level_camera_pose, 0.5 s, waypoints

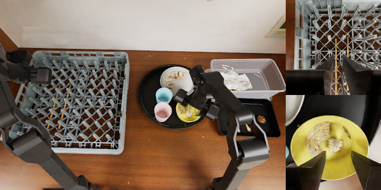R 218 755 287, -5 99 -10, 84 -1 -55, 44. L -438 605 376, 0 92 38, 100 1 -3, 13. Camera 805, -1 90 44, 100 1 0
R555689322495599490584499445044 L390651344500592538600501497013

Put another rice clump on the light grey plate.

R555695323499600496588499452044 L390651344500592538600502497013
